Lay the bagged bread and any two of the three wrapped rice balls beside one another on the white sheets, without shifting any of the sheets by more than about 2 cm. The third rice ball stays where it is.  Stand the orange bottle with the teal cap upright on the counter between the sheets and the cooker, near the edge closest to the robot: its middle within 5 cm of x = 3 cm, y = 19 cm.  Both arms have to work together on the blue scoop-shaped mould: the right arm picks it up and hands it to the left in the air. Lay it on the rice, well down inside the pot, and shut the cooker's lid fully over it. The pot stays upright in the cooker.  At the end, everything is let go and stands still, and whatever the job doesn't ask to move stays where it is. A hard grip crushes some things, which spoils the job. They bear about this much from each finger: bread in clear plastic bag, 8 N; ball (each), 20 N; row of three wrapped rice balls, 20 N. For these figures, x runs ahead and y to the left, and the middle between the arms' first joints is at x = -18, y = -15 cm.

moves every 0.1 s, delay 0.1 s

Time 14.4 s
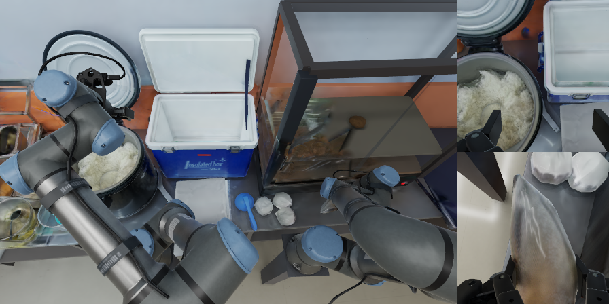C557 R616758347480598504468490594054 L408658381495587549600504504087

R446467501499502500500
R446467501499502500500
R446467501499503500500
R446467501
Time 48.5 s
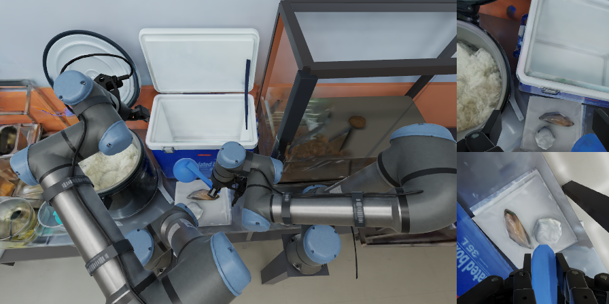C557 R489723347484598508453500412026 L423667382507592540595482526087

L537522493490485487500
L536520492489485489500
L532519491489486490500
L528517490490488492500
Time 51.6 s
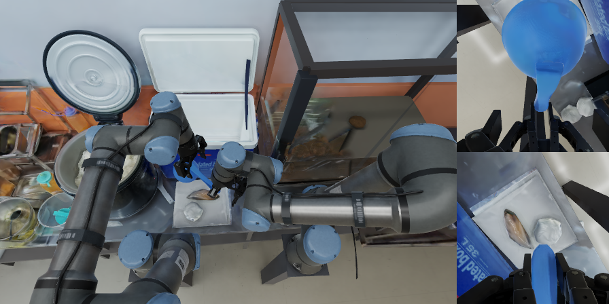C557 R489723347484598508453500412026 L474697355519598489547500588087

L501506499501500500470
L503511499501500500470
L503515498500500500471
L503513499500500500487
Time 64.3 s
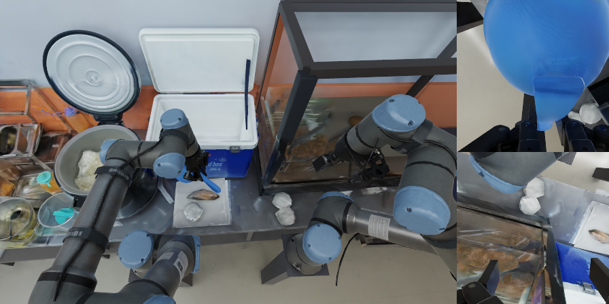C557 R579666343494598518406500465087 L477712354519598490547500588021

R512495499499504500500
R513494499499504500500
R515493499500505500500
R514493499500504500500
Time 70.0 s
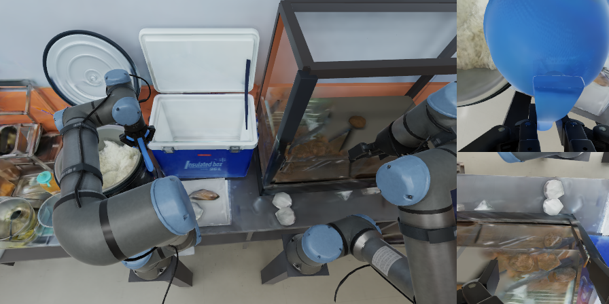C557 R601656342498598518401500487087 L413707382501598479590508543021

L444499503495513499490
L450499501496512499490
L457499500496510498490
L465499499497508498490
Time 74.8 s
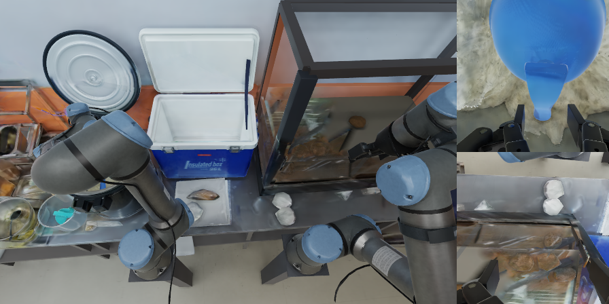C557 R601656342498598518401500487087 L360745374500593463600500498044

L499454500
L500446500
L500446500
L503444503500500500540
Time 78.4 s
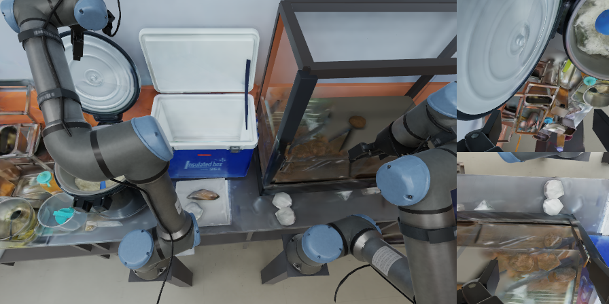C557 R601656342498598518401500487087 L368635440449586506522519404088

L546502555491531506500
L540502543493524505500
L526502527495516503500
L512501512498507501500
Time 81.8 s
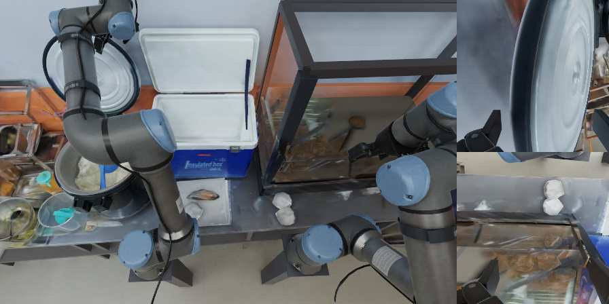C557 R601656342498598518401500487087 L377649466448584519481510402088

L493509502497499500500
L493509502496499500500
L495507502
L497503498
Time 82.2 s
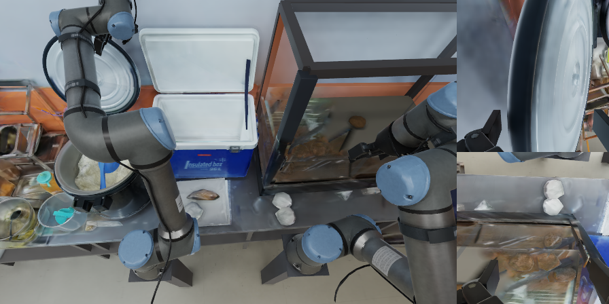C557 R601656342498598518401500487087 L375652467448584516481507402088

L499499494501499500500
L500497492
L500495492502499501500
L500496493
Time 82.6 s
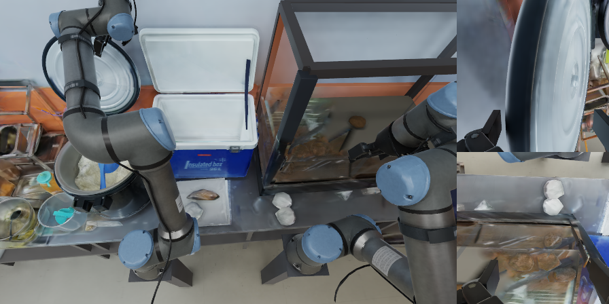C557 R601656342498598518401500487087 L375652465448584516482507402088

L500496493502500501500
L500497495
L500497495
L500497495501499500500
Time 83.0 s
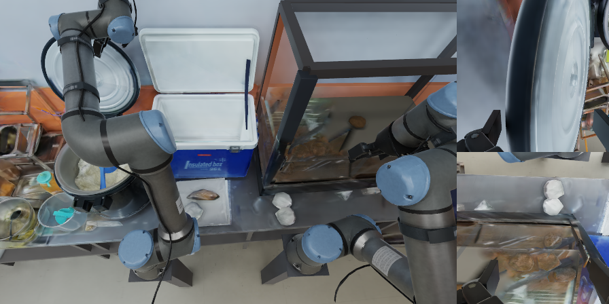C557 R601656342498598518401500487087 L375651463448583517482509402088

L500497495
L500497495
L500497496501500501500
L500498496
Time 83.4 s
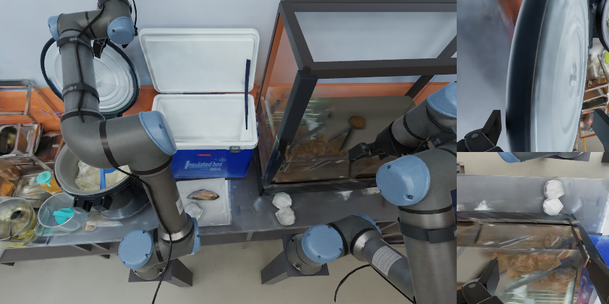C557 R601656342498598518401500487087 L375651462447583517483509402088

L500498496
L500498496
L500498496
L500498497501500500500
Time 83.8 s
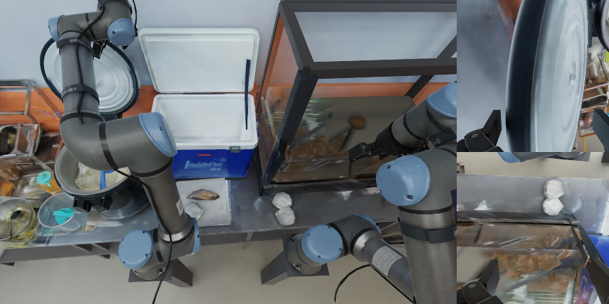C557 R601656342498598518401500487087 L375651461447583518483510402088

L500498497
L500498496
L500498496501499501500
L500498496
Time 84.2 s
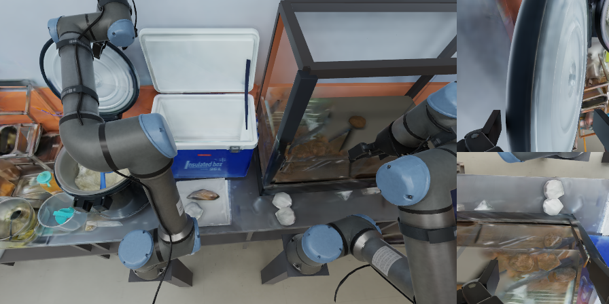C557 R601656342498598518401500487087 L375650460447583518483511402088

L500498496
L500498497
L500498498
hold
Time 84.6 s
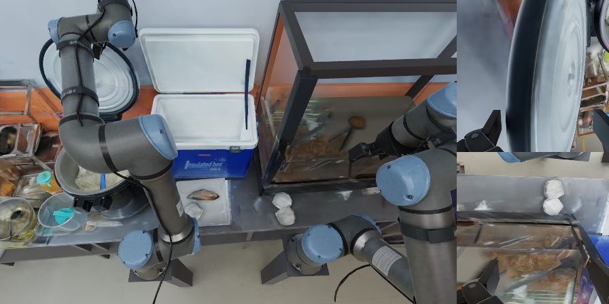C557 R601656342498598518401500487087 L376650459446582519484511402088

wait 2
L500497494502500500500
L501496488503499501500
L501495483504499501500
L501495483504498501500
L502495483504499501500
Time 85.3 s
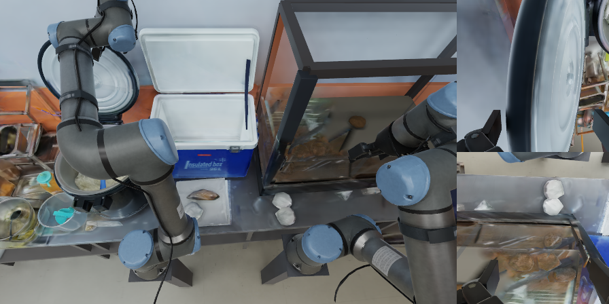C557 R601656342498598518401500487087 L376649455445581521485515402088

L501495486503499501500
L501496486503499502500
L501497485503499501500
L501497483504498501500
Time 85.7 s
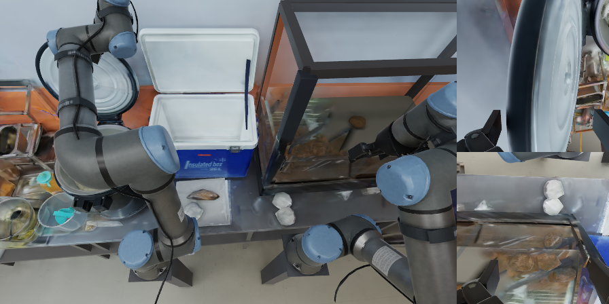C557 R601656342498598518401500487087 L377648450443579524486519403088

L501497483504498501500
L501497483504498502500
L501497485503499502500
L501497486503499501500
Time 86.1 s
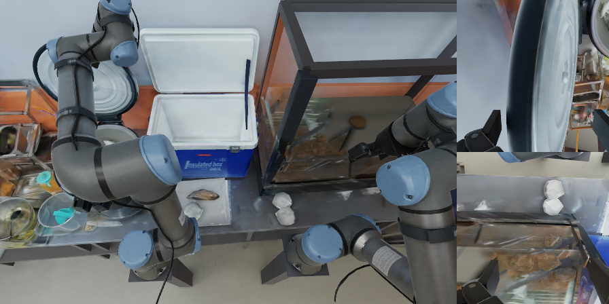C557 R601656342498598518401500487087 L377647444441576526487523404088

L502498486503499501500
L502498483504498501500
L501498483504498501500
L502499483504498501500
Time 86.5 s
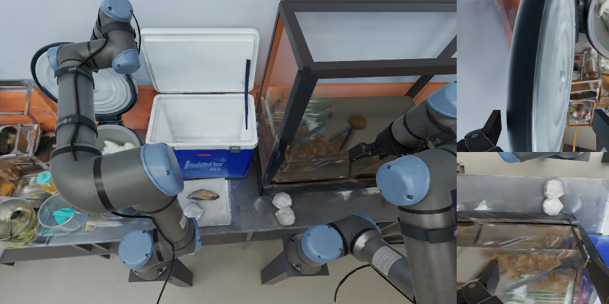C557 R601656342498598518401500487087 L378646440440575528488527404088

L501499486503499501500
L501499485503499502500
L501500485503499501500
L501500482504498501500
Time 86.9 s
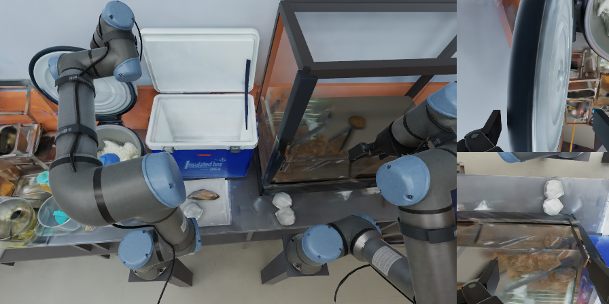C557 R601656342498598518401500487087 L379646434438572530489531405088

L502501483504498501500
L502501483504498502500
L501500486503498502500
L502501486503498501500
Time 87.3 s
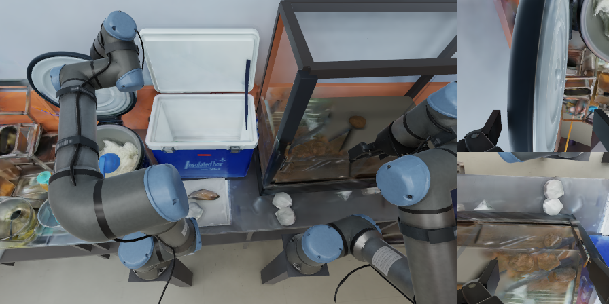C557 R601656342498598518401500487087 L380647428436570532491535407088

L502501485503498501500
L502502483504498501500
L502502484504498501500
L502502484504498501500
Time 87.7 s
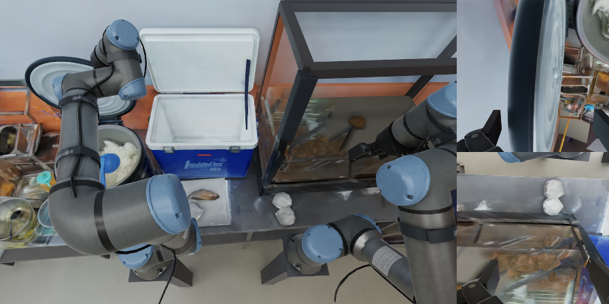C557 R601656342498598518401500487087 L380647423434568533493539408088

L501502486503499501500
L501502486503499501500
L502503485504498501500
L502504483504497501500
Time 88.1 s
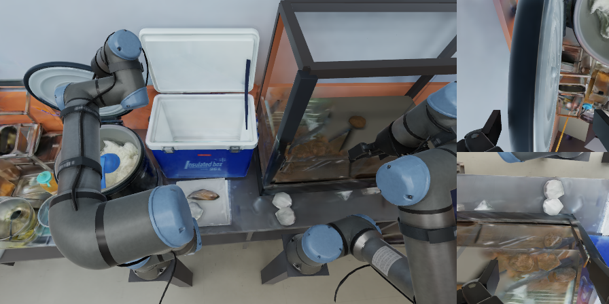C557 R601656342498598518401500487087 L381648418433565535494542410088

L502504483504497502500
L502504484504498502500
L502504486503499501500
L502504487503498501500
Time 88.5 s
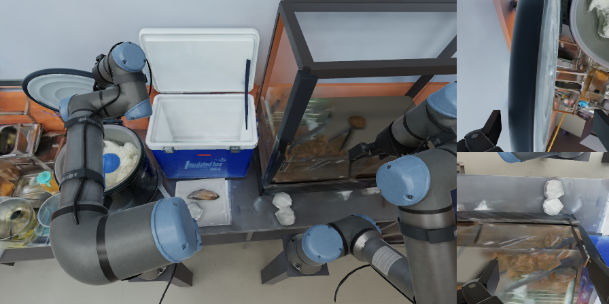C557 R601656342498598518401500487087 L382650412430562536496547412088

L501505486503498501500
L501506484504497501500
L502506484504498501500
L501506485504497501500
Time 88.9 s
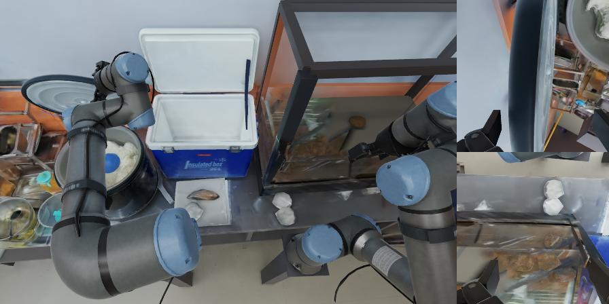C557 R601656342498598518401500487087 L383652407429560537498550414088

L501505487503498501500
L501506487503497501500
L501507487503497501500
L501508486504497501500
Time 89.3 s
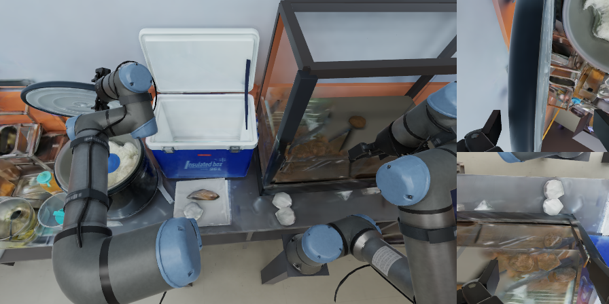C557 R601656342498598518401500487087 L383654402426557536500554416088

L501508486504497500500
L501509485504497500500
L501507487503497501500
L501508488503498501500
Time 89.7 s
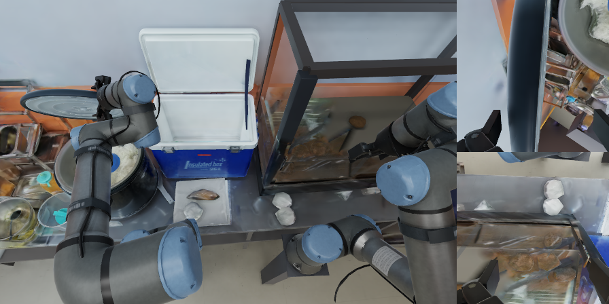C557 R601656342498598518401500487087 L384657397425555536503558418088

L501508489503497501500
L500510487504497500500
L500510487504496500500
L501510486504497500500
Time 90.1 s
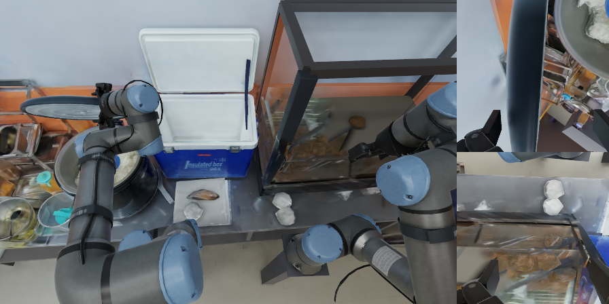C557 R601656342498598518401500487087 L384660393423553536505561421088

L500508489503497501500
L501508489503497501500
L501510489503497500500
L501512488503497500500
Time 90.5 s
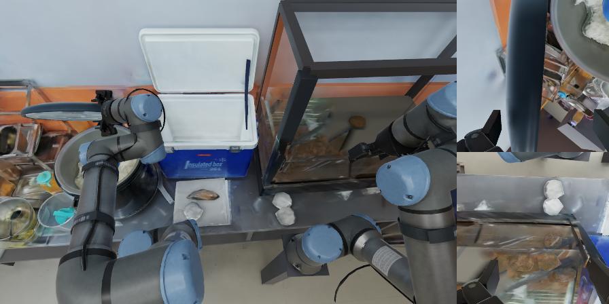C557 R601656342498598518401500487087 L384664388421550534508565424088

L500511488504497500500
L500511488504496501500
L501509490504497500500
L501509491503497500500
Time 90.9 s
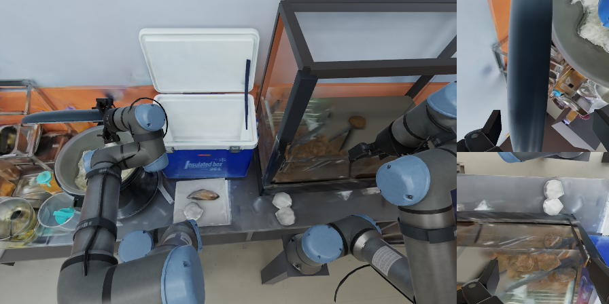C557 R601656342498598518401500487087 L385668385419549533511568427088

L500510490503497500500
L500512489504496500500
L501513489504496500500
L501512489504496500500
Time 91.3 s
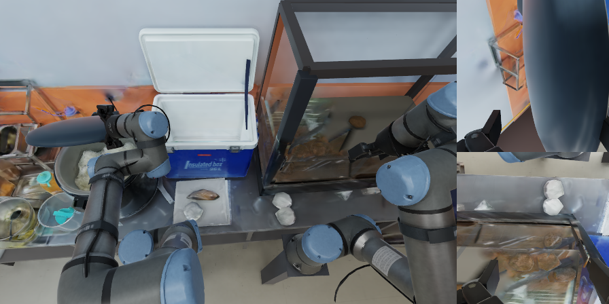C557 R601656342498598518401500487087 L385672381418547532514571431088

L501510491503497500500
L501510492504497500500
L501511492504497500500
L500513490504496499500
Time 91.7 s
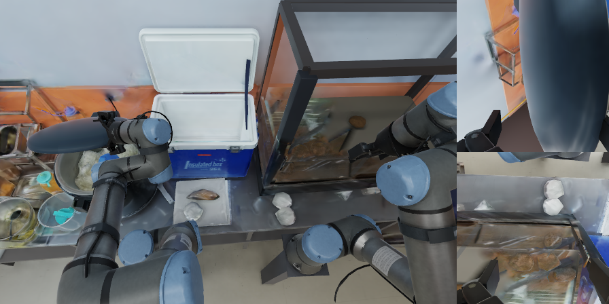C557 R601656342498598518401500487087 L385676377416545530517575436088

L500513490504496499500
L501513491504496499500
L501511493504497500500
L501511493503497500500
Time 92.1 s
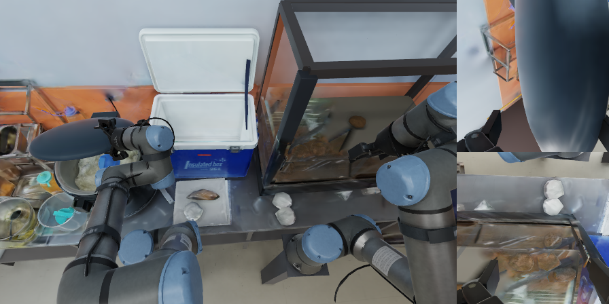C557 R601656342498598518401500487087 L385680375415545528521577440088

L500512493504497500500
L500514492504496499500
L501515492505496499500
L501515492504496499500
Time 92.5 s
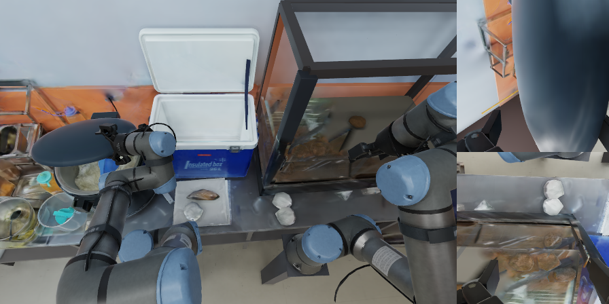C557 R601656342498598518401500487087 L385685372414544527523580445088

L501512494503497499500
L501511494503497499500
L501512494504496499500
L501515493505496499500
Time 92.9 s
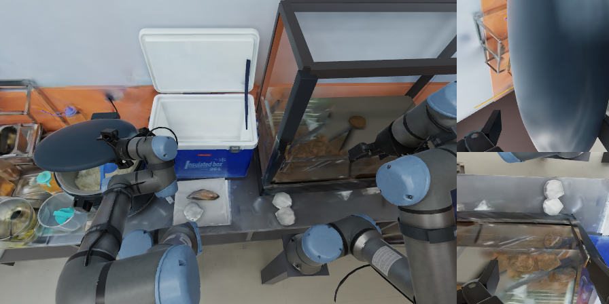C557 R601656342498598518401500487087 L386690370414544525527582449088

L501515493505496499500
L501515493505496499500
L501511495503496499500
L501512495503496499500
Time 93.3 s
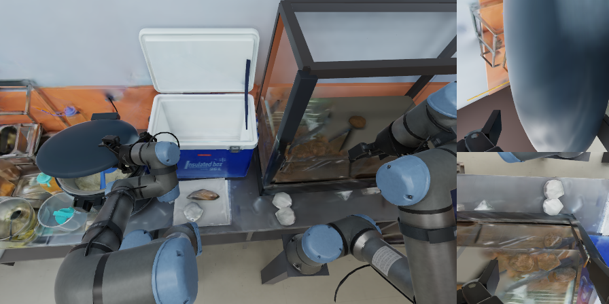C557 R601656342498598518401500487087 L386695367413543523530585456088

L501513495504497498500
L501516495505496498500
L501515495505496498500
L500515495505495499500
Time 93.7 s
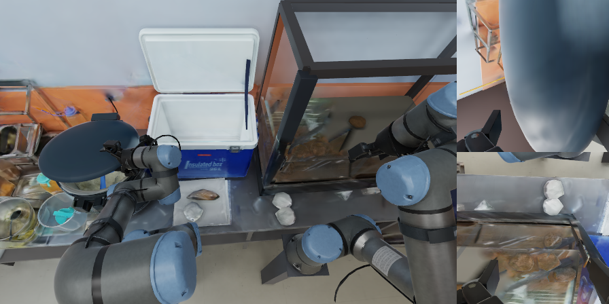C557 R601656342498598518401500487087 L387700365413544521534586462088

L500512496504497499500
L501512497504497498500
L501513497504497498500
L501516496505496498500
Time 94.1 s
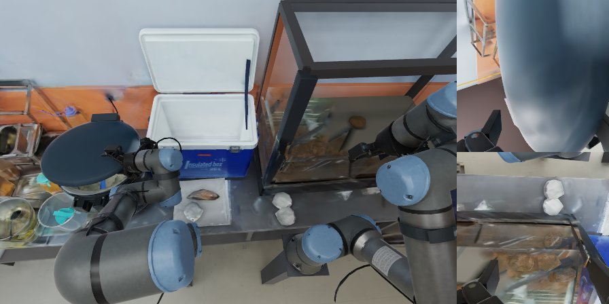C557 R601656342498598518401500487087 L387705364412544519537587468088

L501516496505496498500
L501516496505496498500
L501512497504496498500
L506506497
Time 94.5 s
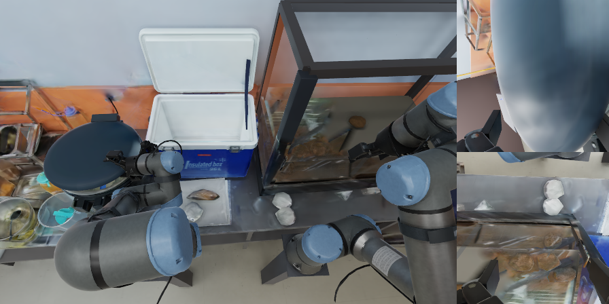C557 R601656342498598518401500487087 L387711363413545517541588476088

L512500497
L516498497
L516498497
L511499498
